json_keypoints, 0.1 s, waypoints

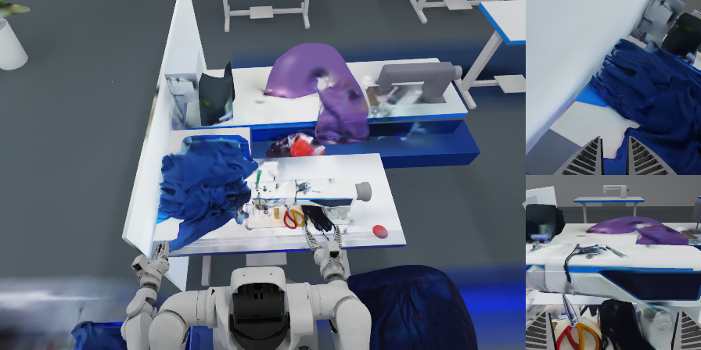R 335 -256 230, 93 0 -37, 0 -100 0, 119. L 345 428 109, 88 3 -48, 26 -87 42, 23. Camera -149 -23 1415, 54 0 -84, -4 -100 -2
{"right": {"points": [223.4, -256.9, 275.1, 334.4, -187.0, 230.5, 335.1, -325.6, 230.3]}, "left": {"points": [239.4, 424.3, 166.9, 350.3, 409.6, 118.3, 338.9, 447.1, 100.3]}}

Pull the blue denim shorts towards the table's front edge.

{"right": {"points": [223.3, -257.1, 274.9, 334.3, -187.2, 230.2, 334.9, -325.9, 230.0]}, "left": {"points": [234.6, 429.9, 140.9, 344.1, 416.1, 89.0, 332.0, 455.0, 71.8]}}
